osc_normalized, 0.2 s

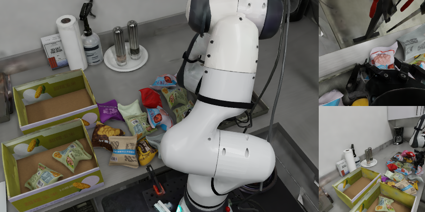R 342 -175 27, -14 33 -93, 33 90 27, 84. Camera -301 267 1103, 59 -25 -76, -40 -92 -1

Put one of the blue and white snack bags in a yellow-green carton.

[-0.012, 0.007, -0.003, 0.000, 0.000, 0.000, -0.76]
